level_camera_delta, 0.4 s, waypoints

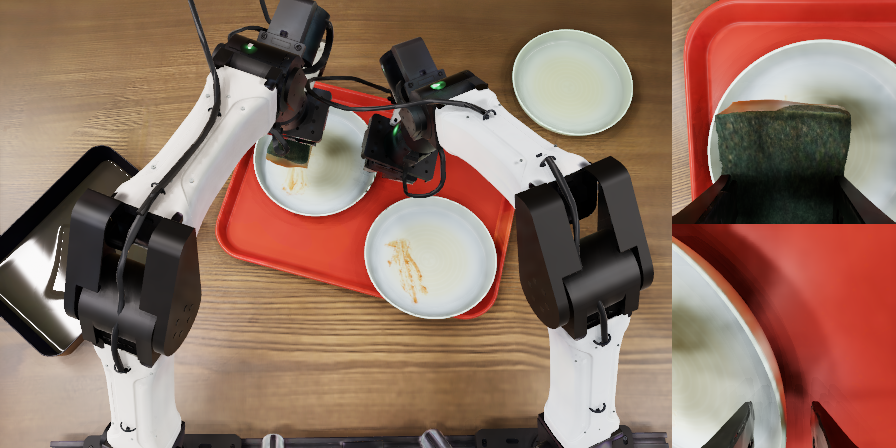R 61 874 372, -32 94 7, 92 33 -21, 27. L -52 795 406, 8 96 28, 97 0 -25, 43. Camera 901, 0 95 31, 100 0 0

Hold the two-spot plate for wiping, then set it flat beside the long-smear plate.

R499503498499500500473 L500503499500500500490
